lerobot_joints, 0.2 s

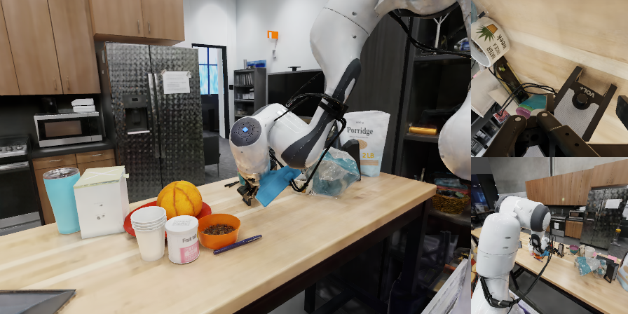R joints -36 23 43 -132 -98 129 88, 579 -40 76, 46 -57 -68, 21 81 -54, 67. Camera -13 530 398, 76 -60 -25, -63 -78 -3
{"j1.pos": -36.0, "j2.pos": 22.5, "j3.pos": 43.3, "j4.pos": -132.4, "j5.pos": -98.4, "j6.pos": 129.3, "j7.pos": 88.0, "grip.pos": 76}

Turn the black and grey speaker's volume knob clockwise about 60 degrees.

{"j1.pos": -37.8, "j2.pos": 25.6, "j3.pos": 42.1, "j4.pos": -130.0, "j5.pos": -101.0, "j6.pos": 133.5, "j7.pos": 89.1, "grip.pos": 32}
